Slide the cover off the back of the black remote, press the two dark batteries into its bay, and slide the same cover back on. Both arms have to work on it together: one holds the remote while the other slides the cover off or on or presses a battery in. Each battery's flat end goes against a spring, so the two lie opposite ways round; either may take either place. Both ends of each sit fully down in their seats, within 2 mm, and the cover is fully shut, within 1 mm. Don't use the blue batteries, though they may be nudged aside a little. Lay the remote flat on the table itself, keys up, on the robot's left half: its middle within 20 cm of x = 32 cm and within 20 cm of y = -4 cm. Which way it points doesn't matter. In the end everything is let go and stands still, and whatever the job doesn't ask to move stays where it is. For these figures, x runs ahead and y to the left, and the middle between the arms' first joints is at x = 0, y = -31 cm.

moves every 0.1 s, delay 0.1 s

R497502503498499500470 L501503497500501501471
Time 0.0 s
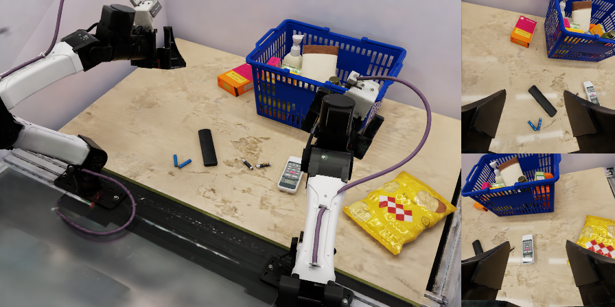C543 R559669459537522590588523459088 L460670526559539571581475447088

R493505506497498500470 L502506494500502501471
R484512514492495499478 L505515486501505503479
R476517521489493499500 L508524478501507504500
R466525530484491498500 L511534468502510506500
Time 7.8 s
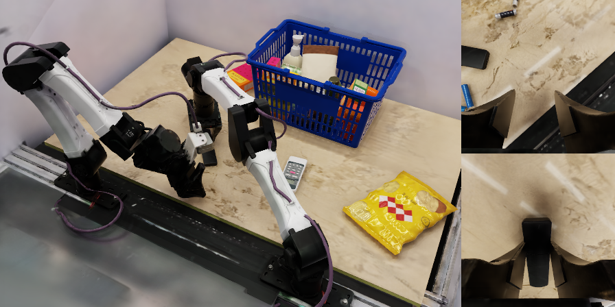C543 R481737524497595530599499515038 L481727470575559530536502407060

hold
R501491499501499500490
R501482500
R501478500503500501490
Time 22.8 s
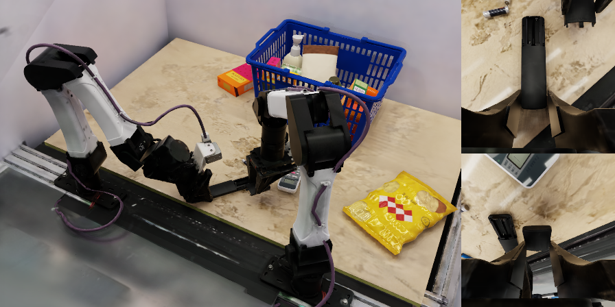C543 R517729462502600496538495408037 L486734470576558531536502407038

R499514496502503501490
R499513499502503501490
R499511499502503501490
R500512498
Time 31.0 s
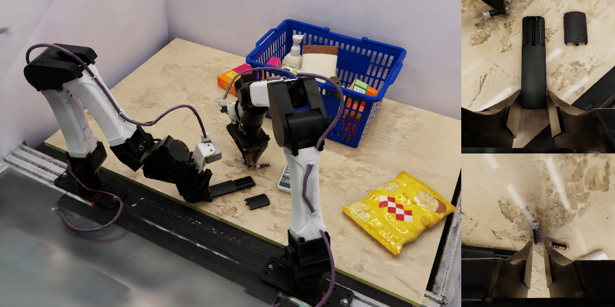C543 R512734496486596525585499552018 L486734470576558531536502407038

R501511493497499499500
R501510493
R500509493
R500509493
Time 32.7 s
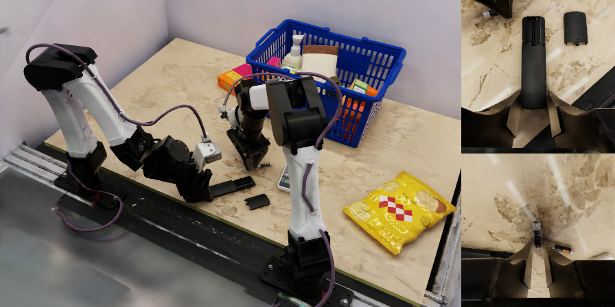C543 R512737495487597522585500553011 L486734470576558531536502407038

R499499500501500500490
R499499500500500500492
R500499500500500500492
R500499500500500500492
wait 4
R500497500
R500496500
R500491500
R500486500500502500492
R500478499499510499492
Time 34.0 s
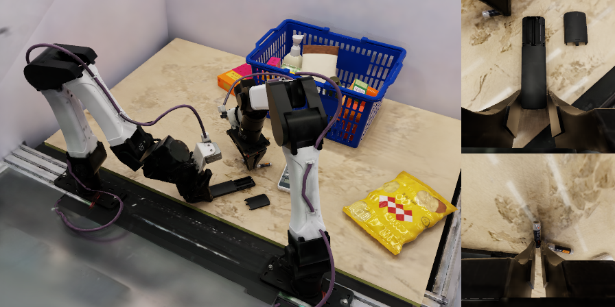C543 R512737494487597522585500553009 L486734470576558531536502407038

R499471499498519499492
R497466497497534498492
R497465493495545497492
R497471485493555497492
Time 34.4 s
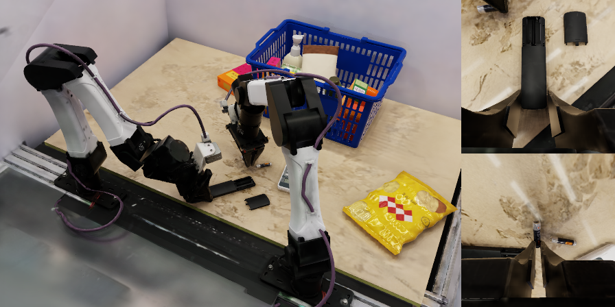C543 R510732494491597521594501535009 L486734470576558531536502407038

R496476479491561497492
R495484474490564498492
R494488473490566499492
R494492475491566500492
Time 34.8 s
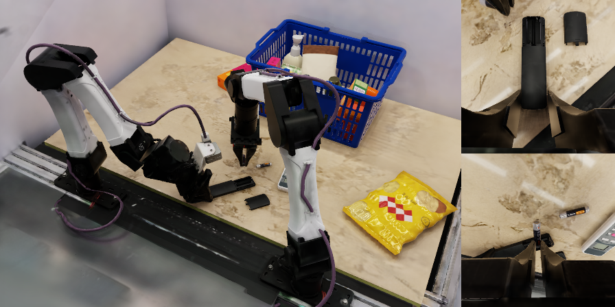C543 R507729487502599512598501482009 L486734470576558531536502407038

R494494476492567501492
R494499476493566502492
R494502474493564503492
R494503479494556503492
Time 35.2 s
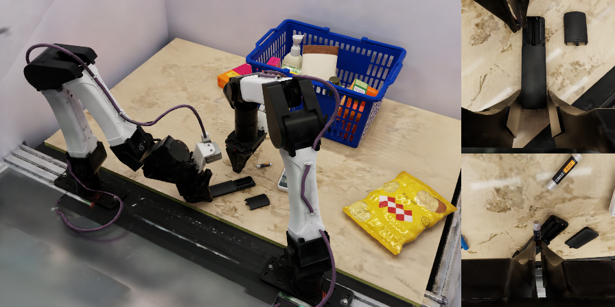C543 R504730480504600502571499430009 L486734470576558531536502407038

R495504487496548504492
R497502494498534502492
R499501497500523502492
R500497502502514501492
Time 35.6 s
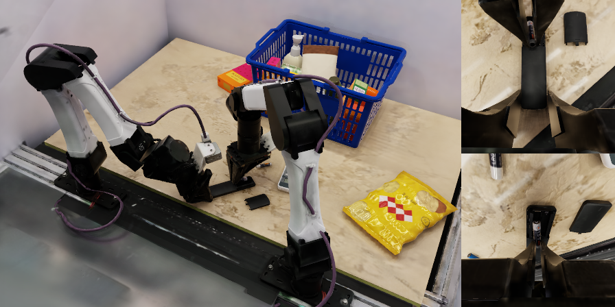C543 R503733476502600496542495409009 L486734470576558531536502407038

R501495502502509500492
R502493502502506500492
R503493500501504499492
R503493500501503499492
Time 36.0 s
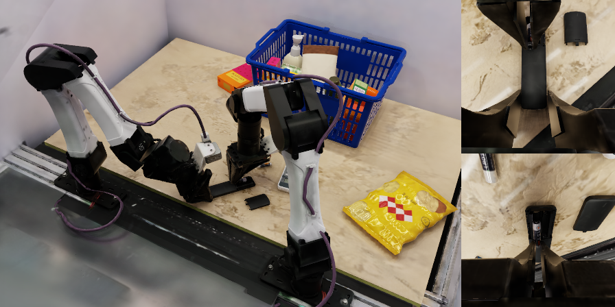C543 R502734476501600496537496407009 L486734470576558531537502407038

R503493500501503499492
R503494500
R503495500
R503498499
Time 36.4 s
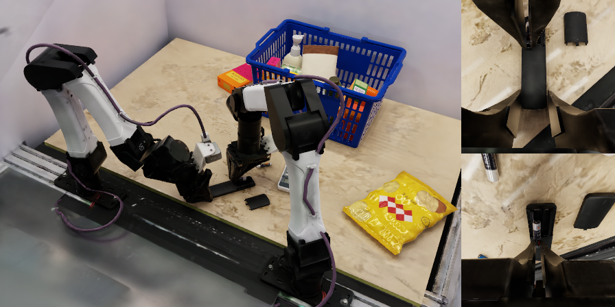C543 R502732477501600498535498406009 L486734470576558531537502407038

R503501499
R503502498
R503502498
R502502498
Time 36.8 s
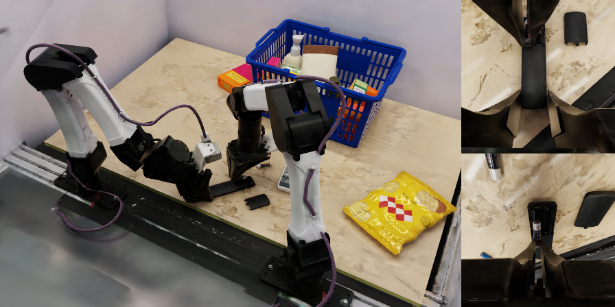C543 R502732477501600499535499406009 L486734470576558531537502407038

R502502498
R501501498
R501501498
R501501498
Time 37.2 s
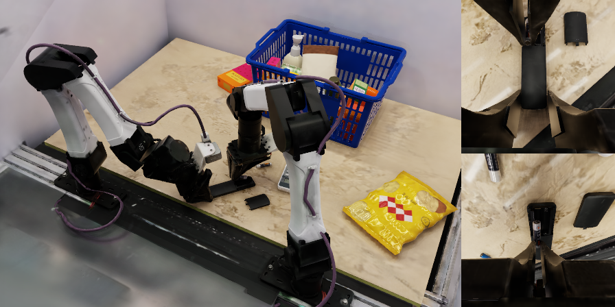C543 R503732477502600499535498406009 L486734470576558531537502407038

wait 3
R500503501
R501505502
R502508502
R502510502498500500492
R502511502
R502511502
R504510503
R505510504
R506510504
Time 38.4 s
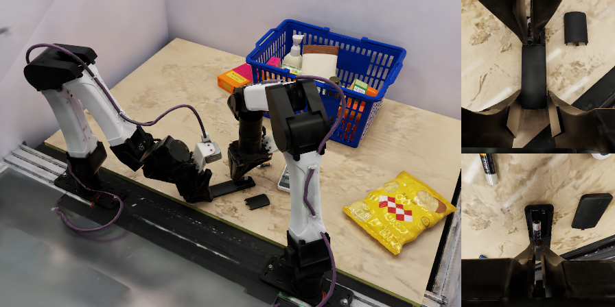C543 R504732477502600498534497406009 L486734470576558531537502407038

R506510504
R504509503
R501508502
R499508501
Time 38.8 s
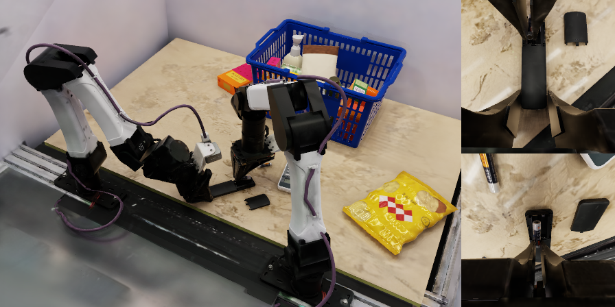C543 R505732477502600498533497406009 L486734470576558531537502407038

R499508501
R499508502
R499508502
R499508501
R499507502
R499504503
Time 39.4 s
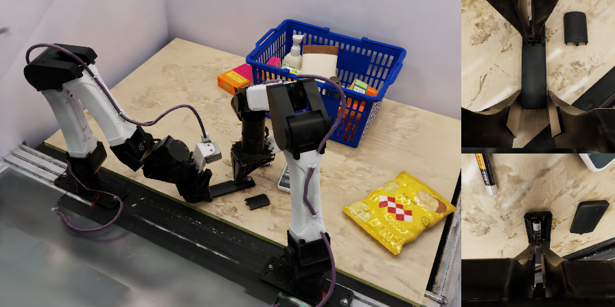C543 R505734477503600496534495406009 L486734470576558531537502407038

R499502503
R499502502
R499502502
R499502502
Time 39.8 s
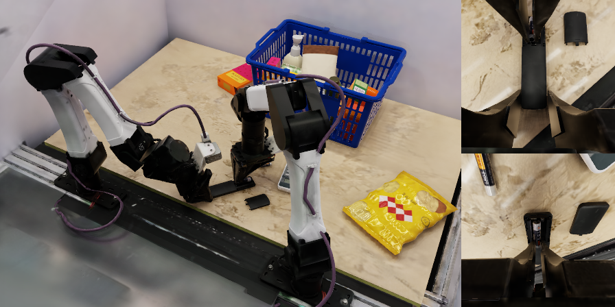C543 R505734477503600496535495407009 L486734470576558531537502407038

R499502502
hold
hold
R500498499
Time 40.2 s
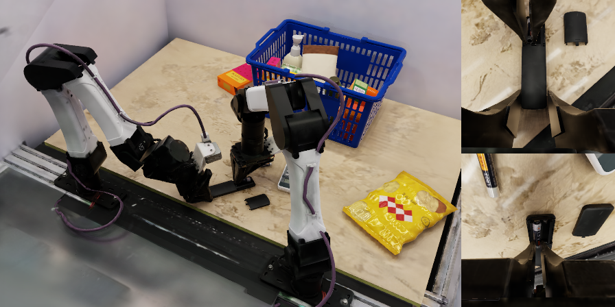C543 R505735478502600496535496407009 L486734470576558531537502407038

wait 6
R500499500500500500514
R500501500500500500512
R500498500501500500510
R500495500
R500495500
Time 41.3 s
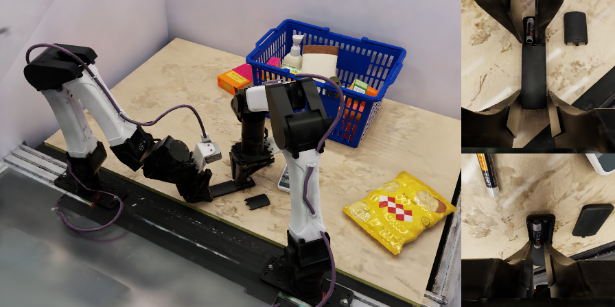C543 R505735477502600496535496407020 L486734470576558531537502407038

R500495500
R500495500
R500495500
R500495500
R500495500
R500495500
R499495500
R499496501
R499496501
R500497502
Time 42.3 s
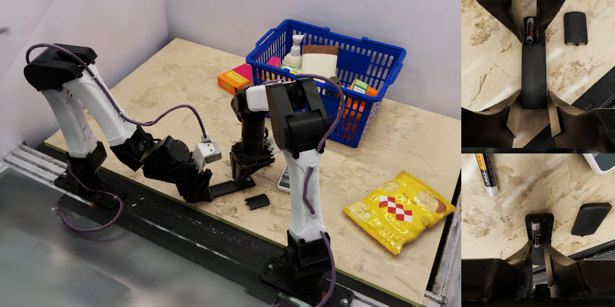C543 R505734477502600496535496407020 L486734470576558531537502407038

R500498501
hold
hold
hold
R500500501501500500488
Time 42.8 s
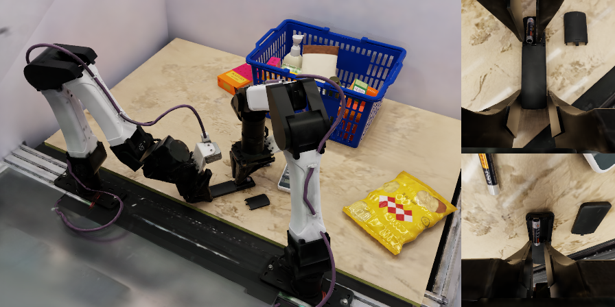C543 R505734477502600497535496407020 L486734470576558531537502407038

R500500501500500500488
R500500501500500500492
hold
hold
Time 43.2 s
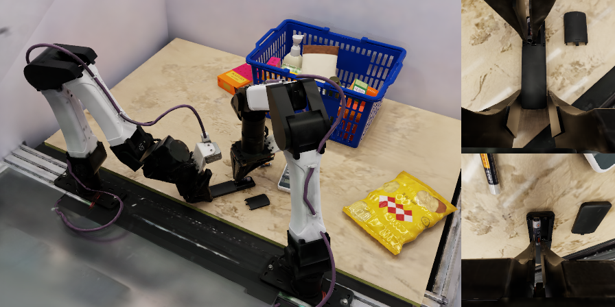C543 R505733478502600497535496407009 L486734470576558531537502407038

hold
R501501501
R503501502
R503501502
R504501502
R504502501
R503502501
R502502500
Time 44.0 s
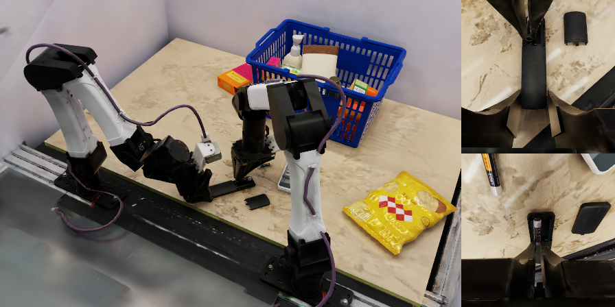C543 R505733478502600497535497406008 L486734470576558531537502407038

R502502500
R502502500
R502502500
R502502500
R502502500
R501502501
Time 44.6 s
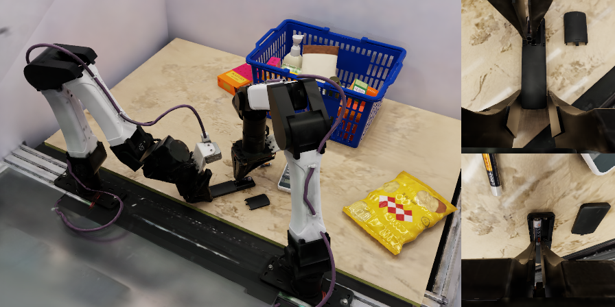C543 R506733478502600497536497407008 L486734470576558531537502407038

R501502501
R501502501
R501502501
R501502501
R501502500501500500508
R501502500501500500508
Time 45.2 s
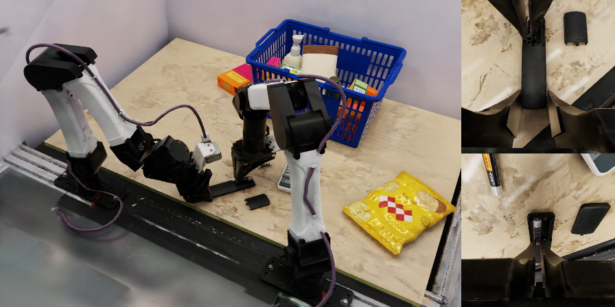C543 R506733478501600497536497407009 L486734470576558531537502407038

R501502500500500500506
R498502498
R497502497
R497502497
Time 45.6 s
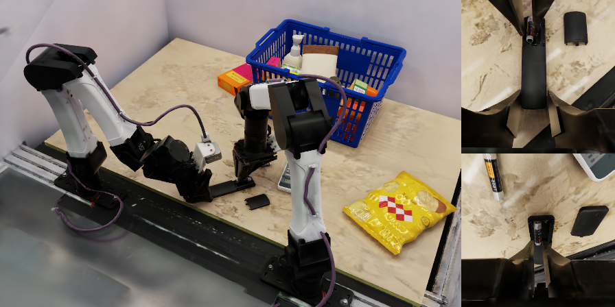C543 R507733479502600497535497406016 L486734470576558531537502407038

R498502497
R499502498
R499502497
R499502497
R499501497
R499501498
R499501498
R499501498
R499501498
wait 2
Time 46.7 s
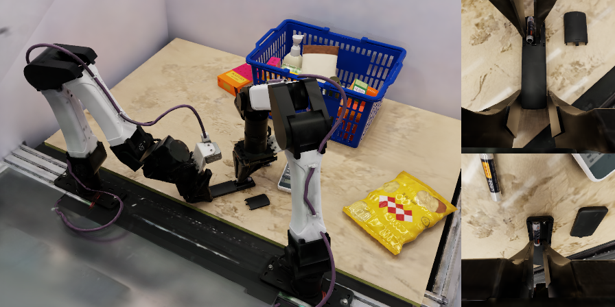C543 R507733478502600497535496406016 L486734470576558531537502407038

hold
R499500500500500500492
R499500500500500500492
R500500500500500500495
hold
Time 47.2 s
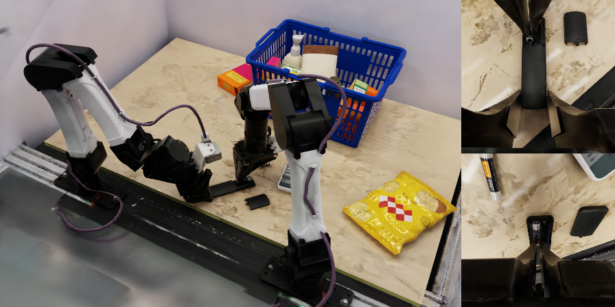C543 R507733478502600497535496406006 L486734470576558531537502407038

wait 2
R500503499499500499500
R500506498
R501511497
R501515497
R502519495
R503523494
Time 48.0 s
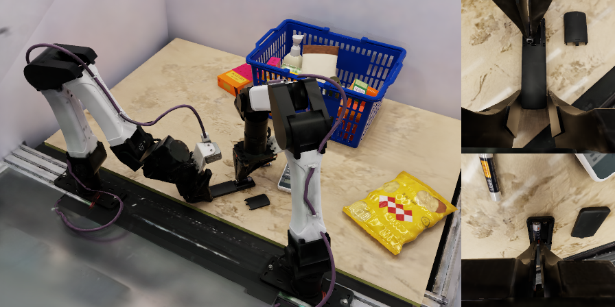C543 R506734478501600497535497406006 L486734470576558531537502407038

R504525493497500498500
R504524493497500498500
R505525491497500498500
R506525490497500498500
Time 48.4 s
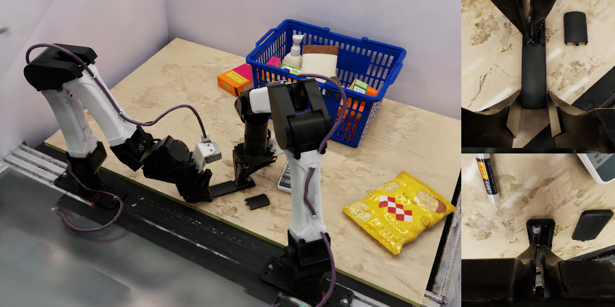C543 R506735478500600499535499406006 L486734470576558531537502407038

R506525488496500498500
R507525487495500497500
R505518490494501497500
R504511493494501497500
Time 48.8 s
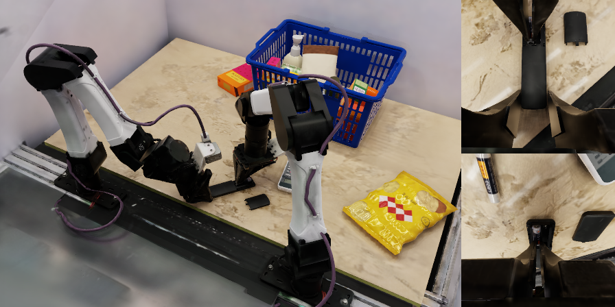C543 R506736478499600501535501406007 L486734470576558531537502407038

R503504496494501497500
R502497499494501497500
R501490500495501497500
R502482500496501497500
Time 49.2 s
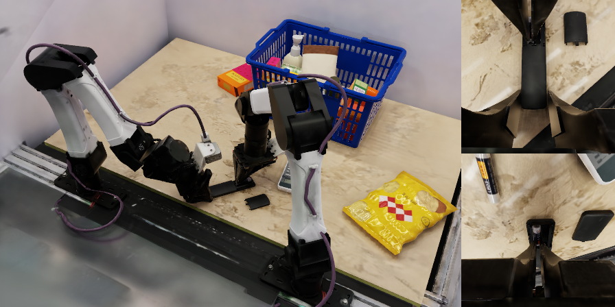C543 R506735478500600498535498407007 L486734470576558531537502407038

R509469507498502498500
R516458514499504498500
R527464523500505498500
R537475527500506498500
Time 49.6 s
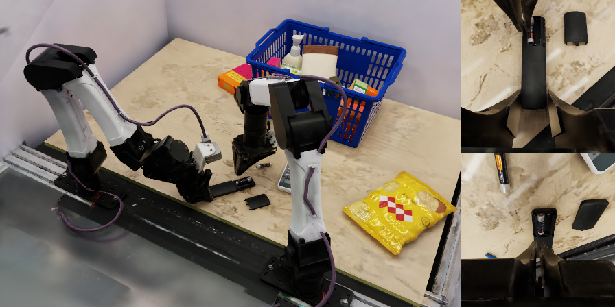C543 R507726482500600499534499406006 L486734470576558531537502407038

R539489522498505498500
R535500519497504498500
R528504517497502498500
R524502517499502498500
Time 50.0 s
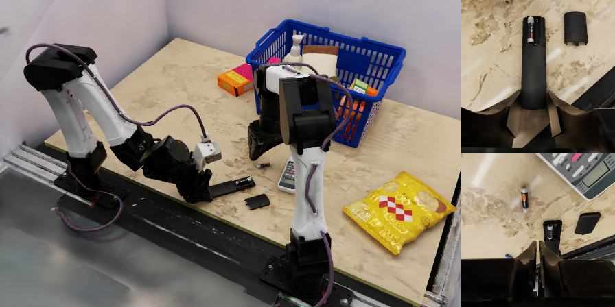C543 R517725489500600497528497404006 L486734470576558531537502407038

R520500516
R519499514500502499500
R517499511
R514500509
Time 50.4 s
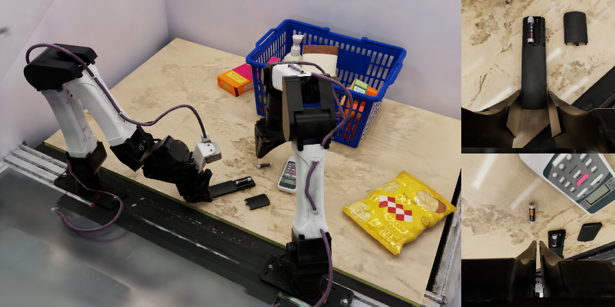C543 R521726493500600498527498404006 L486734470576558531537502407038

R512502507
R511502508501501499500
R511503509
R512503511
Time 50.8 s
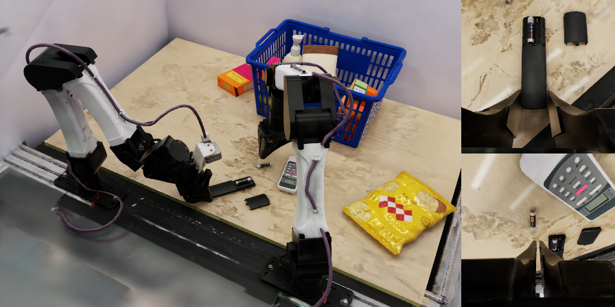C543 R523728493500600496527496404006 L486734470576558531537502407038

R510503510
R508502509
R507499509
R507498509502502499500
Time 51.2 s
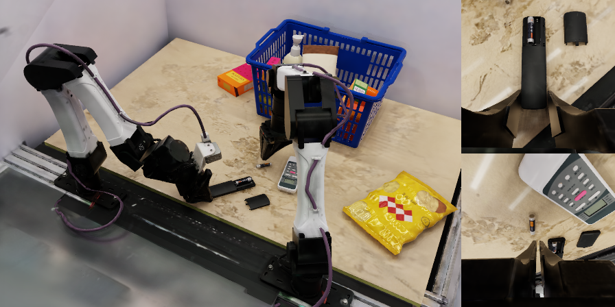C543 R524729493500600495527495404006 L486734470576558531537502407038

R507498509502502499500
R506498509502502499500
R506498508
R504498505
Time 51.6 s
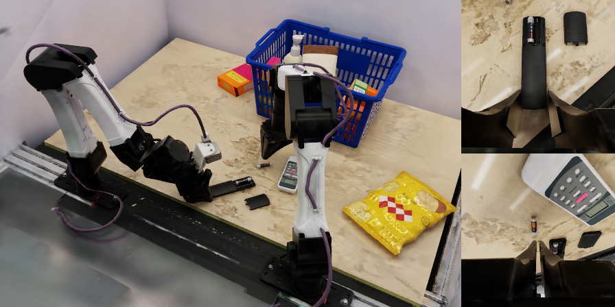C543 R524729495500600496526496404006 L486734470576558531537502407038

R503499503
hold
hold
hold
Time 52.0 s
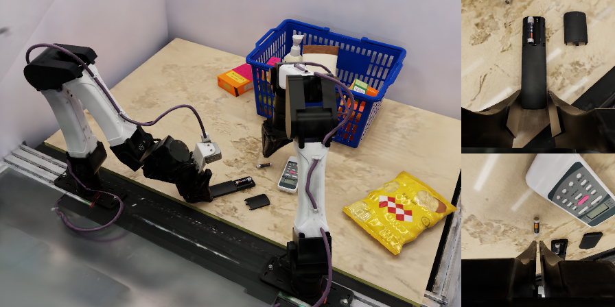C543 R525728495501600497526497403006 L486734470576558531537502407038

hold
hold
R501505501500501500521
R501510502500501500521
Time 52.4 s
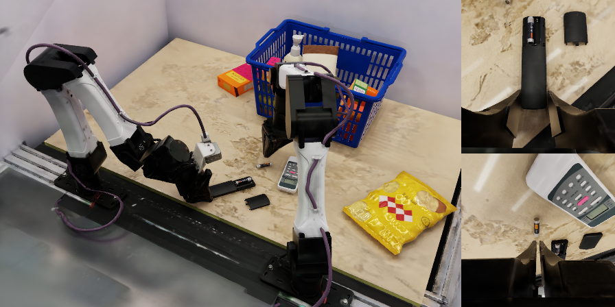C543 R525728495501600497526497403012 L486734470576558531537502407038

R501514502500501500515
R501517500
R501517498
R501517495
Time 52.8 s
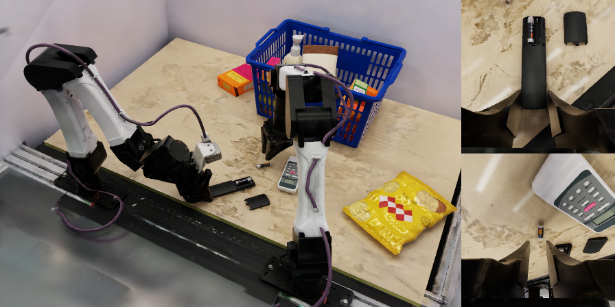C543 R526731498501600499525499403027 L486734470576558531537502407038

R501515493
R500515493
R500515493
R500516493
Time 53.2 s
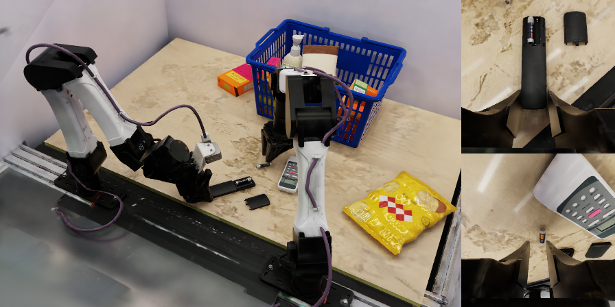C543 R526733498501600500525499403027 L486734470576558531537502407038

R500516492
R500513491
R500510492
R500507492
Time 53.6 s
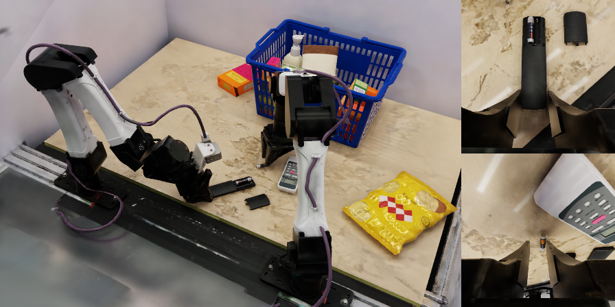C543 R526736498501600499525499403027 L486734470576558531537502407038

R500507492
R500507491
R500507491
R500506492
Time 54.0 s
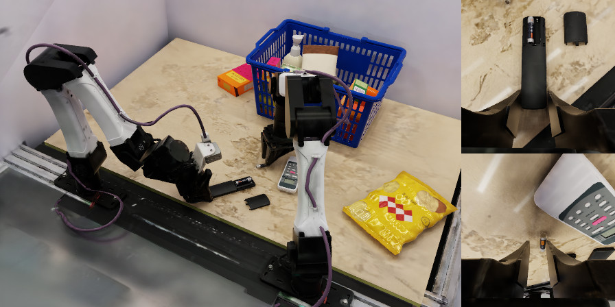C543 R526737497501600498525498403027 L486734470576558531537502407038

R500503495
hold
hold
hold
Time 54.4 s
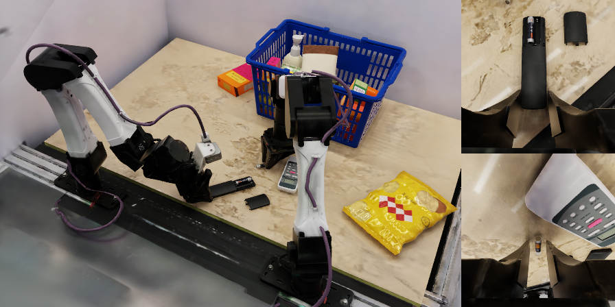C543 R526738496501600497525497403027 L486734470576558531537502407038

hold
hold
R500499500500500500473
R500498500500500500473
R500499501500500500484
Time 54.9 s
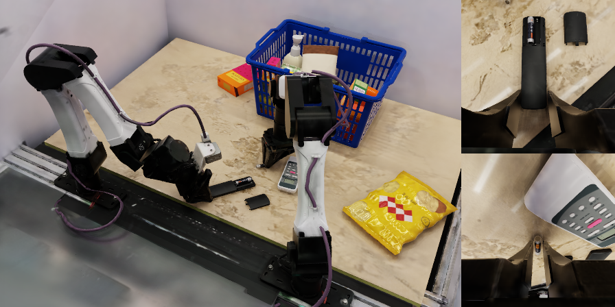C543 R526738496501600497525497403009 L486734470576558531537502407038

R500499501500500500492
R500499501500500500492
R499499500500500500492
R500499501
R500499501
hold
R500499501
R499487501
R499476501501500499492
R490464489503497493492
R482456476505495487492
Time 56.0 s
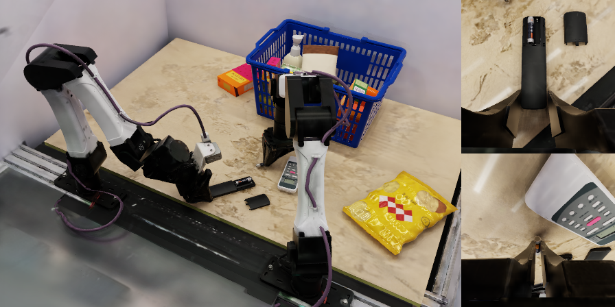C543 R526736496502600497525496403009 L486734470576558531537502407038

R476464464506494485492
R474474461506494486492
R482489465504497488492
R491499474503499489492
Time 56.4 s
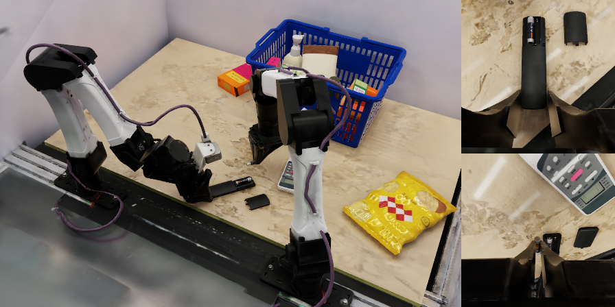C543 R517727486515599503533498406009 L486734470576558531537502407038

R495502481503500490492
R496497489504500493492
R496495494506500495492
R497496497506500496492
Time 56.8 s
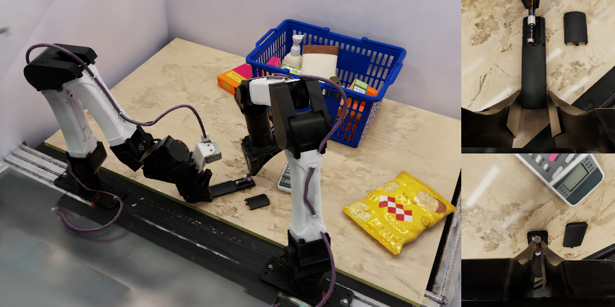C543 R516730481523597501533493406009 L486734470576558531537502407038

R497498495506500497492
R496499496505499497492
R496499496505499497492
R496498497506499497492
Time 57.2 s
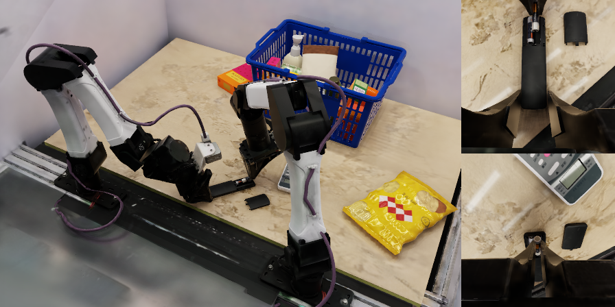C543 R515732479526597502534493406009 L486734470576558531537502407038

R496498497505499498492
R497496498505499498492
R498493501505499499492
R499492500504499499492
